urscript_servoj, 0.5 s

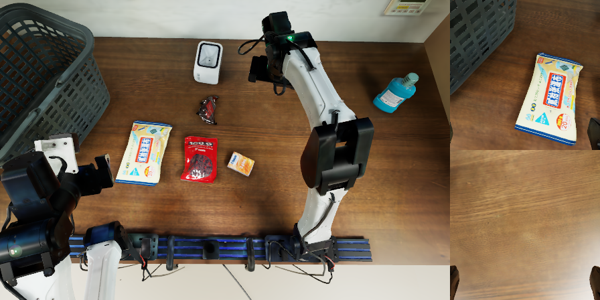R joints 13 114 105 -60 9 23, 463 -170 167, 38 -7 -92, -18 -98 0, 90. L joints 15 29 53 -66 4 3, 167 280 256, 73 14 -67, 19 -98 1, 95. Camera -29 -26 843, 37 -1 -93, 1 -100 1
servoj([0.2271, 1.9940, 1.8278, -1.0413, 0.1551, 0.4077]) # right
rq_move(15) # right
servoj([0.2621, 0.5004, 0.9209, -1.1491, 0.0631, 0.0503]) # left
rq_move(2) # left

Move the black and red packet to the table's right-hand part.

servoj([0.3843, 2.0698, 1.8189, -1.0183, 0.1890, 0.5106]) # right
rq_move(16) # right
rq_move(0) # left
